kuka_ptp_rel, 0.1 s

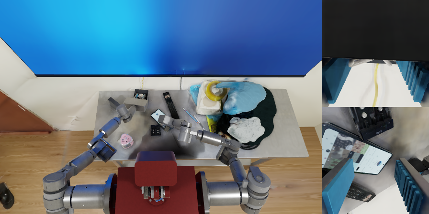R joints 146 -87 14 83 38 -68 93, 444 -45 108, 38 37 -85, 19 86 47, 44. L joints -127 -106 127 -31 -140 -22 -64, 666 108 56, 82 -20 -54, 21 98 -5, 44. Camera -36 -6 1311, 44 -2 -90, -2 -100 1

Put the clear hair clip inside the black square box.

R: GRIP(44.8)
L: PTP_REL {A1 -0.33, A2 -0.33, A3 -0.55, A4 0.86, A5 0.93, A6 0.41, A7 -0.51}
L: GRIP(41.4)
